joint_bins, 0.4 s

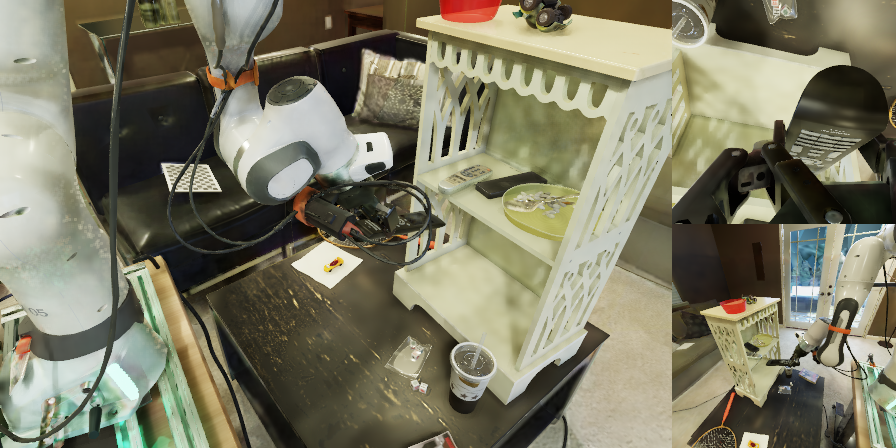R joints -4 15 8 -159 6 205 -16, 485 31 419, 49 3 -87, -20 98 -8, 52. Camera 92 -491 894, 40 70 -58, 86 -51 -3

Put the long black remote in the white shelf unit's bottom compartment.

137 162 119 154 130 134 121 33
